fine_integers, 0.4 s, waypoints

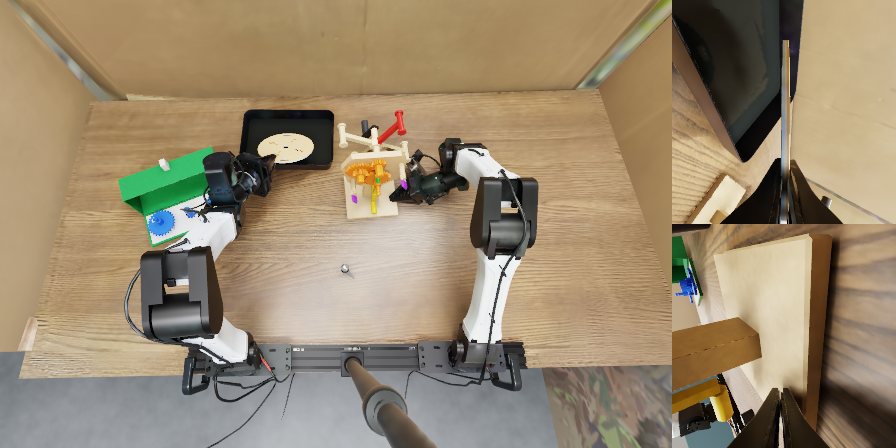R 407 -119 24, -9 83 -55, 0 -55 -83, 0. L 475 199 129, 80 -43 -42, 46 0 89, 4. Camera 33 34 893, 33 1 -94, -1 -100 -1
40714,-11934,2390,-21558,-533,1034,0,47458,19901,12871,16315,12315,5430,415

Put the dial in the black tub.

40334,-13361,-196,-22523,-601,1315,0,47523,20668,9022,16521,12380,5206,0
